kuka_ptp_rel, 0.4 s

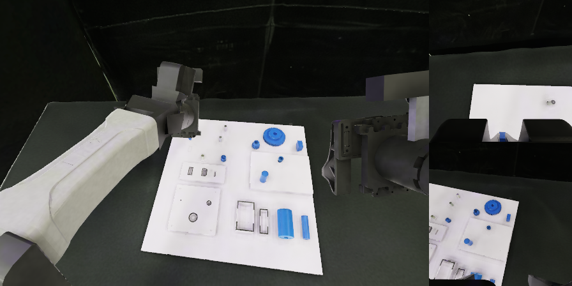R joints 1 73 70 -42 -1 -1, 332 -242 200, 70 3 -71, 4 -100 0, 73. L joints -23 133 115 -29 -9 -10, 545 36 68, 68 -11 -73, -17 -99 0, 6. Camera 182 -21 533, 57 -1 -82, -7 -100 -4

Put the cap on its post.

L: PTP_REL {A1 -3.90, A2 -5.81, A3 -7.82, A4 -1.32, A5 -4.44, A6 -0.24}
L: GRIP(0.0)
